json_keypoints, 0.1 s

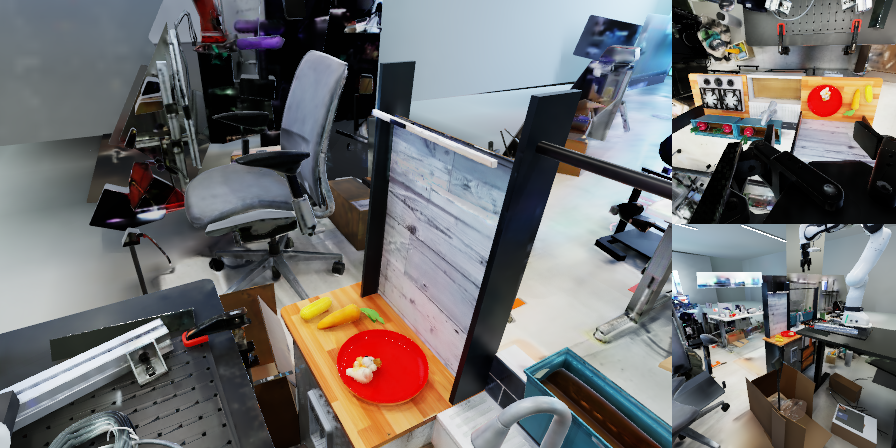R 443 27 645, 4 -21 -98, -7 97 -22, 87. Camera 288 -369 654, 36 79 -50, 91 -41 0
{"arm": {"points": [438.8, 52.9, 761.9, 447.2, -24.8, 656.3, 439.7, 79.5, 633.2]}}

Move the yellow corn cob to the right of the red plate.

{"arm": {"points": [449.5, 58.5, 751.9, 458.3, -18.9, 646.2, 450.1, 85.3, 623.3]}}
